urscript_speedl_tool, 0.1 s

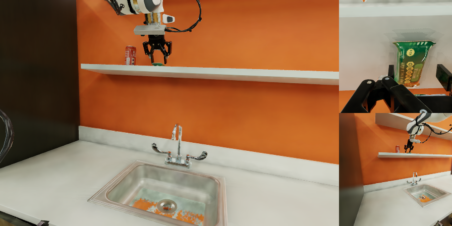R -60 -115 870, 13 89 43, -96 0 29, 66. Camera 424, 1 16 99, 100 -6 0

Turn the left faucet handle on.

speedl(in_tool([0.215, 0.002, -0.155, 0.00, 0.01, 0.02]), a=5)
rq_move(64)
